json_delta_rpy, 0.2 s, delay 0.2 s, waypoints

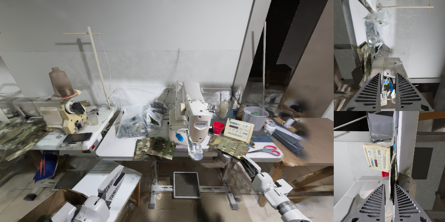R 561 -397 27, 98 20 0, 0 0 -100, 22. L 373 210 174, 95 -30 0, 0 0 100, 38. Base. Camera 42 23 646, 86 1 -50, 1 -100 -1

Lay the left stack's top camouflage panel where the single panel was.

{"right": {"position": {"x": -20.3, "y": -6.2, "z": 1.0}, "rotation": {"roll": -0.1, "pitch": -0.5, "yaw": 0.0}, "grip": 0.20}, "left": {"position": {"x": 0.2, "y": -0.2, "z": 0.0}, "rotation": {"roll": -0.3, "pitch": 0.1, "yaw": 0.4}, "grip": 0.33}, "base": {"forward": -0.3, "left": 0.4, "turn_left": 0.0}}
